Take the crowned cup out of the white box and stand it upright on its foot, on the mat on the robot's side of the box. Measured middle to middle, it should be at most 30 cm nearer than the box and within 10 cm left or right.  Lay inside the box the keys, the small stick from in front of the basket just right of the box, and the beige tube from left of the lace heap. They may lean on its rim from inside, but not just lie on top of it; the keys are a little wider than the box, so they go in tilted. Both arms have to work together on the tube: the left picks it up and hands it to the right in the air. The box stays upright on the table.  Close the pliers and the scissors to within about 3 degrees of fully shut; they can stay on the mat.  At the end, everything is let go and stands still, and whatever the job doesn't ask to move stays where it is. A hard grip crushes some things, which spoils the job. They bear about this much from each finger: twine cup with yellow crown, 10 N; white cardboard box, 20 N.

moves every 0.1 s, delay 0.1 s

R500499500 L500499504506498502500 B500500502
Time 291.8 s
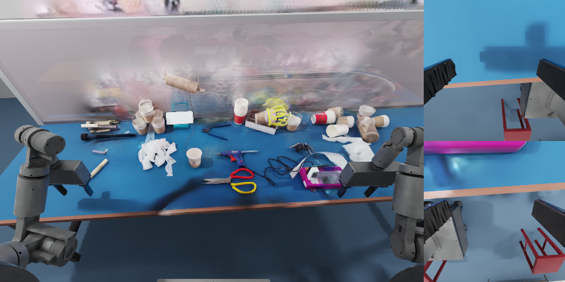C545 R636676351503600498600497500096e643658299 L369674354499600497600500496096e364659303 E500545

L500499508511496505500
R500498500 L499499507512495506494
R500498500 L499499507513495506494
R500498500 L500499507513496507494
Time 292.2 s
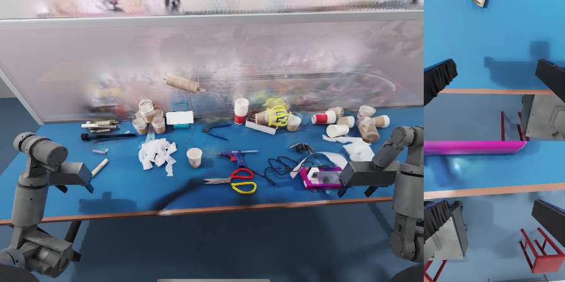C545 R636675351503600497600497500096e644658299 L369674357492599513600507503093e363661298 E500545

L500499507512496507500
R500498500e509497501 L499499507511497507495
R500498500e510497501 L499499507511497507500
R501498500 L499499507512497507494e502507479
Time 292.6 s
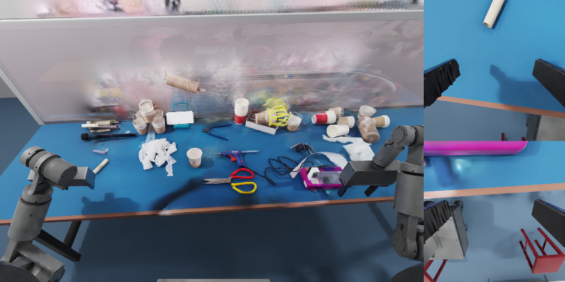C545 R636674351503600498600497500096e645658300 L369673361481593530598516511086e361663290 E500545

L500499507512497508495e504507478
R500499500 L501500506511498508495
R500498500 L500500506510498508500
R500498500 L499499507511500506494
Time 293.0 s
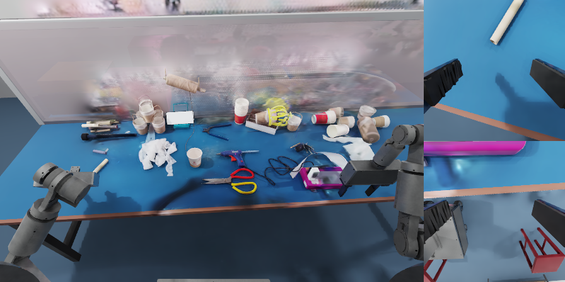C545 R636674351503600497600497500096e646657300 L369672364469584545595525519080e360666281 E500545

R500498500e509497501 L500499508512503504495
R500498500e511497501 L500499506512503503495e490503470
R501498500 L500499506512503503500e492502469
R500498500 L500495502506502501494
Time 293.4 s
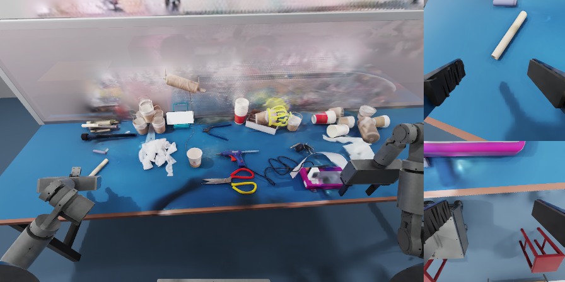C545 R636673351503600498600497500096e649656301 L369671368466573559594527521074e356666272 E500545

R500498500 L499490499500500500495
R500498500 L500486501
R500498500 L502487500
R500498500e510496502 L503488498
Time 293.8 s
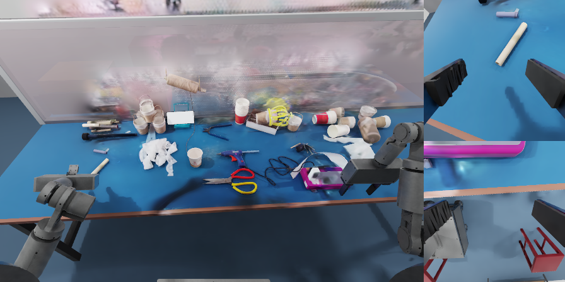C545 R636672351503600497600497500096e649656301 L368666369465569563594528521070e373669266 E500545

R500498500e511496502 L504488500500498500500e593488497
R502499500 L504494500e550490500
L503500500
hold
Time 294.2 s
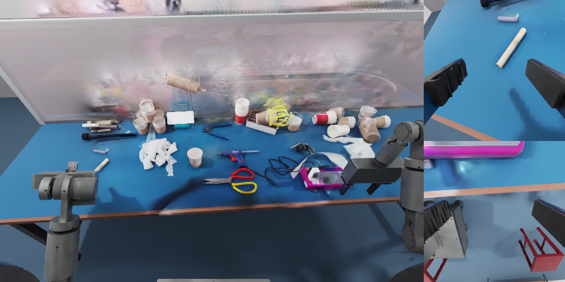C545 R636671351503600498600497500096e651654302 L369663369464569563593528523069e403667264 E500545

hold
hold
R496485520500508500484 L500476501500498500474
R496485520500508500484 L500475500500500499474
R494477526500510501495 L502464503500499499490e523466510
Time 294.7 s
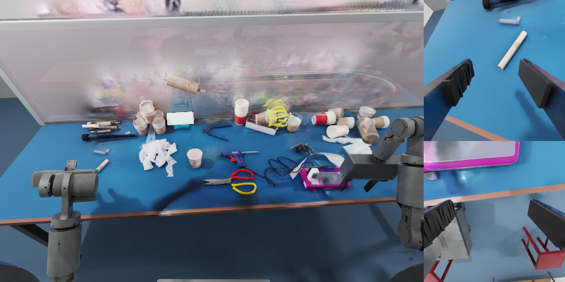C545 R636670355503600497600497494084e650652305 L369660369463569562593528524050e406665265 E500545

R496484518499508501500 L500474499500499499500
R498492506 L501488500502502497500
R496483518500508500500 L500475498500499500500e496476500
R496483518500508500500 L499474498501500499500e491477500
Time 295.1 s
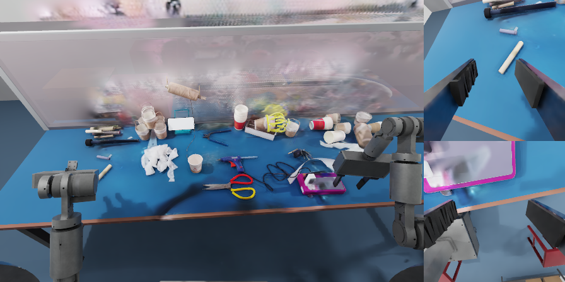C546 R634676363502600497599498484081e646654307 L369662367464570562593527525044e410665263 E500545

R494478525500510501500 L501465503501498500500
R496484518499508500500 L499474499500499500500
R497492506 L500487500502503497500e489479485
R496483518500508500500e495470508 L499474499499499499500
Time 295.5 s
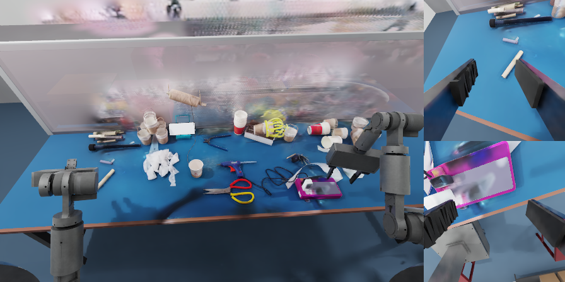C545 R633676370501600497596498474081e642648311 L369658365463569562593525526044e410662263 E500545

R496483518500508501500e495470508 L498473498500500499500
R495477526500509501500 L501465503501498500500e514469508
R496483519500508500500 L500475498500499499500
R497492506 L501488499502503497500
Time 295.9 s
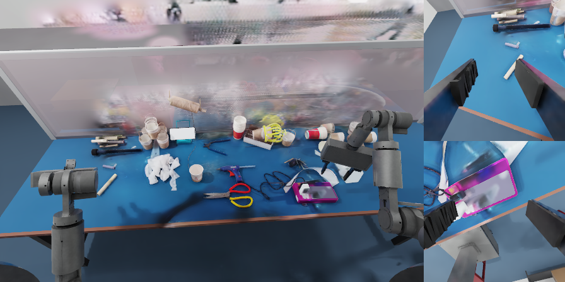C545 R634681380500600497592498461081e641649316 L371659368463569562593525528044e412664265 E500545

R496484518499508500500 L500480498500500499500e488478495
R496483518499508501500 L499479498500500498500e483479496
R494476526500509501500 L500472502501499499500
R496483519500508500500 L498479498501501499500
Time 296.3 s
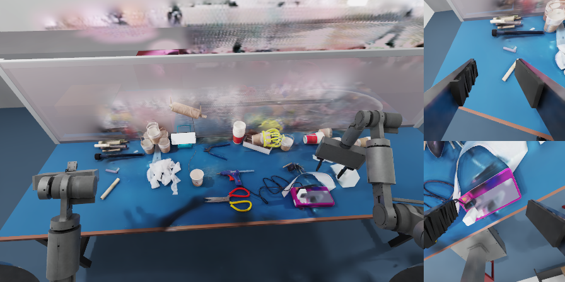C544 R628685392500600497590499456081e635647324 L367661368464570562593522529044e407664264 E500545

R497492506 L500491500
R500498499 L499499498
Le497502503
Le498504505
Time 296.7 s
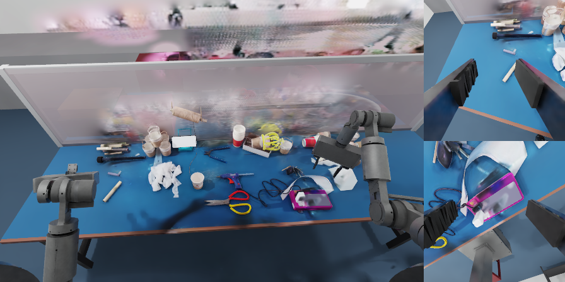C545 R628691386499600497585499447081e631648316 L367666364467570564594521526044e403667256 E500545

Le500503505
Le501503505
Le501503505
B504503500
B508506500
B512509500
B515512500
B517513500
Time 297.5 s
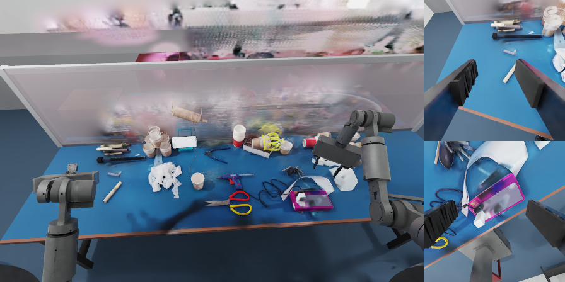C545 R631687393499600497585499448081e635644323 L370662370466570564594521527044e406663262 E500545

B517514500
B517514500
B517515500
B518515501
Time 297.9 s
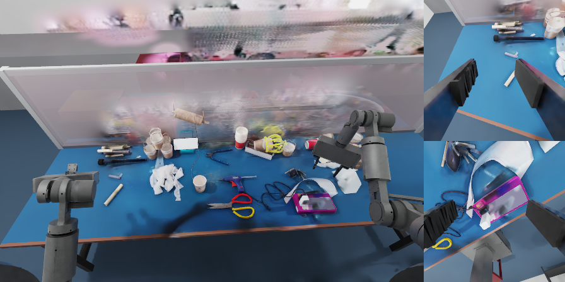C545 R629689390499600497585499447081e633646319 L368664368467570564594521526044e404666260 E500545

B518515501
B518515501
B518514500
B517514500
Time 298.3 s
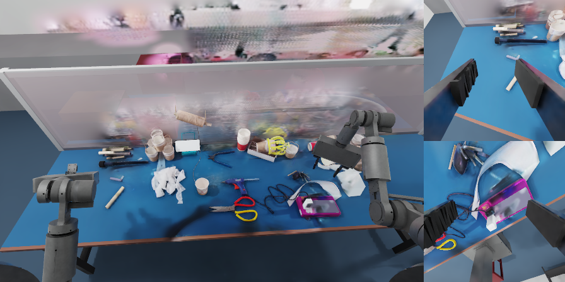C545 R627691392499600497585499447081e631648321 L366666370467570564594521526044e402667262 E500545

B517514500
B517514501
B517515501
B518515501
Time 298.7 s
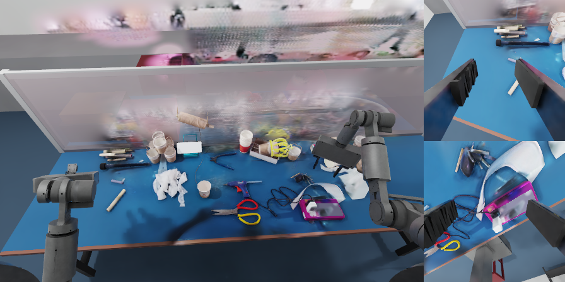C545 R628687394499600497585499447081e632645323 L367663372467570564594521526044e403664264 E500545

B518515500
B518515500
B518514501
B517514501
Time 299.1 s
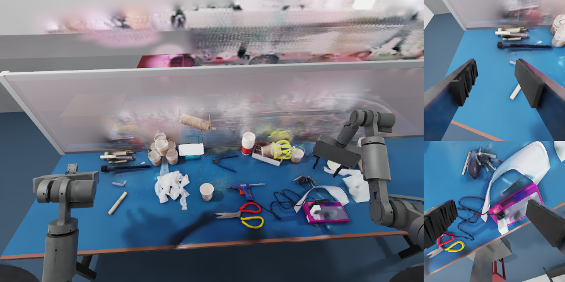C545 R626688390499600497585499447081e629646319 L365663370467570564594521525044e400665262 E500545

B517514501
B517514501
B517515501
B518515500
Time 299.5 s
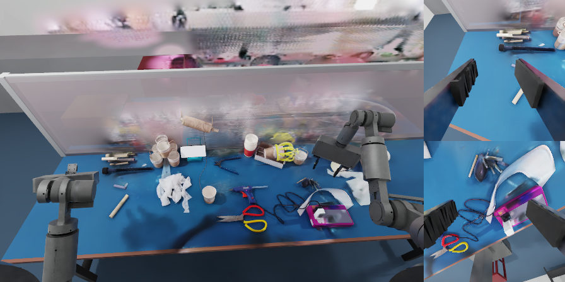C545 R627694388499600497585499447081e631652317 L366670367467570564594521526044e402671259 E500545

B518515500
B518515501
B518514501
B518514501
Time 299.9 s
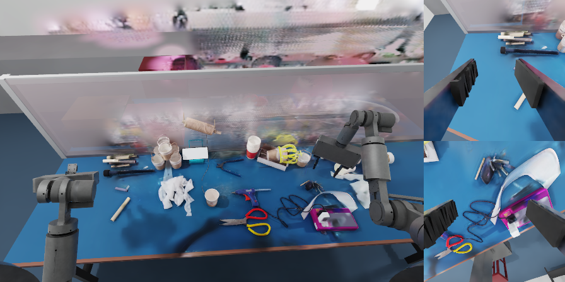C545 R628690391499600497585499447081e631648320 L367666370467570564594521526044e402667262 E500545

B517514501
B517514500
B517515501
B517515501
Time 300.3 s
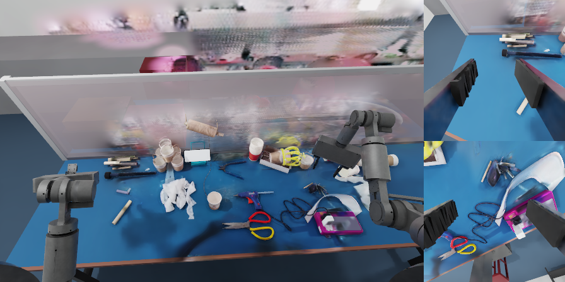C545 R629691390499600497585499447081e632648319 L368666368467570564594521526044e403667260 E500545

B518515501
B518515501
B518514501
B518514500
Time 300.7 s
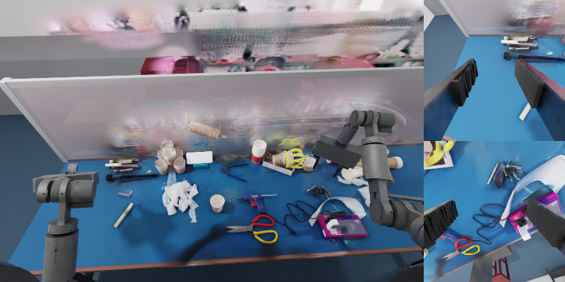C545 R629694390499600497585499448081e633651319 L368669367466570564594521527044e404671259 E500545

B517514500
B517514501
B517515501
B517515501
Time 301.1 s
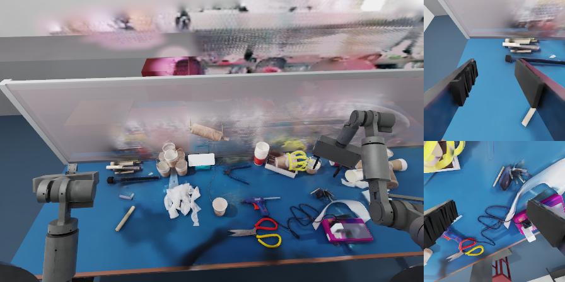C545 R628695390499600497585499447081e631653320 L367671369467570564594521526044e402672261 E500545

B518515501
B518515501
B518514500
B518514500
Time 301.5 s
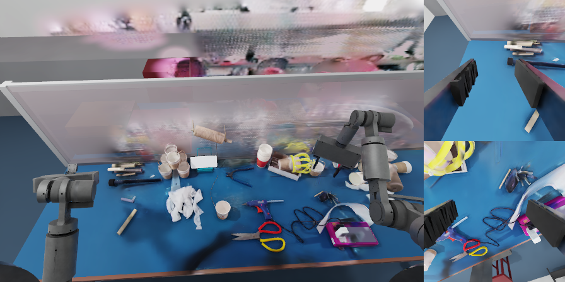C545 R629692391499600497585499448081e633650320 L368668367466569563594521527044e405669259 E500545

B517514501
B517514501
B517515501
B517515501
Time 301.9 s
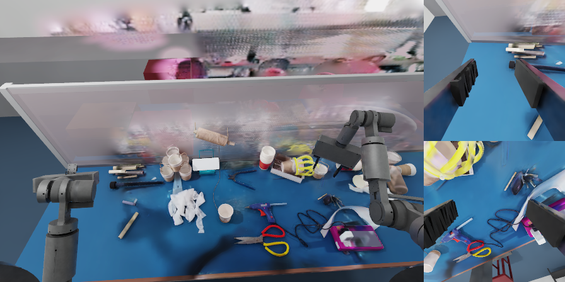C545 R630692389499600497585499447081e633649318 L369667367467569564594521526044e404668259 E500545

B518515500
B518515501
B518514501
B518514501
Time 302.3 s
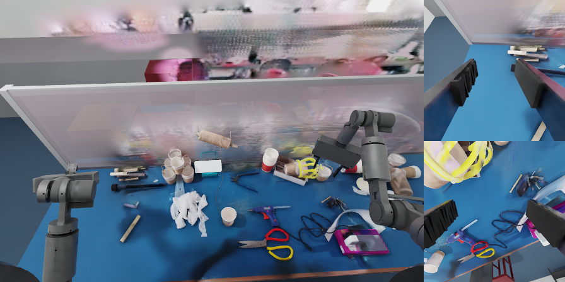C545 R628688393499600497585499447081e631646322 L367663372467570564594521526044e402665264 E500545

B517514501
B517514500
B517515501
B517515501
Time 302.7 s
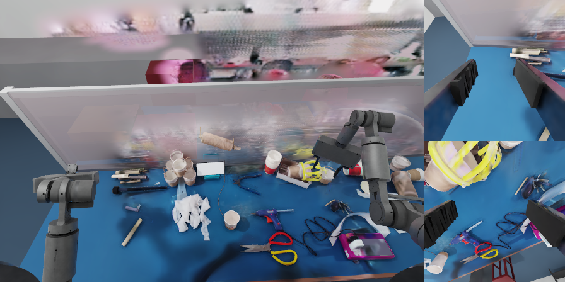C545 R627691391499600497585499448081e632648321 L366666367466570563594521527044e403668259 E500545

B518515501
B518515501
B518514501
B518514501
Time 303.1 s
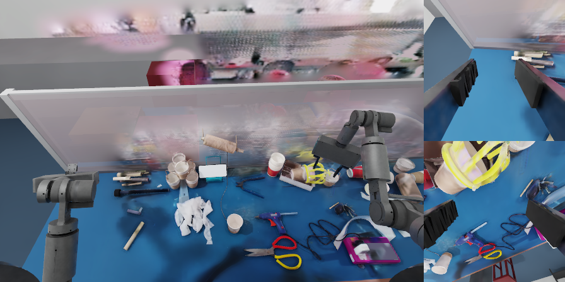C545 R627692390499600497585499448081e631649319 L366667367466569564594521527044e402669259 E500545

B518514501
B517514501
B517515500
B517515500
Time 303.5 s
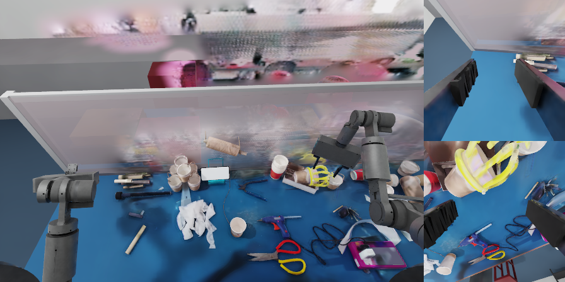C545 R627690389499600497585499448081e631647318 L366665366466570564594521527044e402666258 E500545

B517515501
B518515501
B518515501
B514511501
